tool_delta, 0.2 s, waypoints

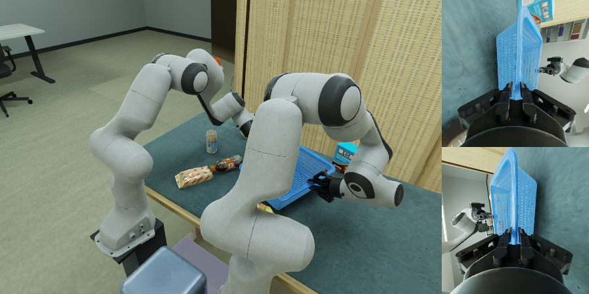R 368 752 831, -51 50 70, 29 87 -41, 17. L 208 751 1051, 51 50 -70, 30 -87 -40, 19. Camera 856, 0 57 82, 100 -1 0

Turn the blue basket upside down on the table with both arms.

R499497497500500500483 L500503498500500500481
